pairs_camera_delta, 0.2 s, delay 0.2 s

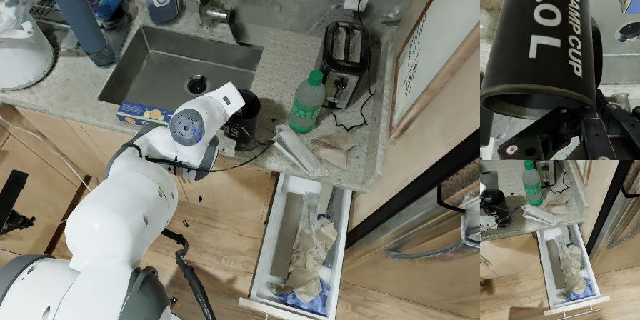R -41 -170 941, 18 -31 93, -96 -24 11, 9. Camera 942, 0 -44 -90

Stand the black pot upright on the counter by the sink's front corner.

position x=-3 y=+17 z=-1 rotation rx=+0.7 ry=+0.4 rz=-1.3 grip=-9
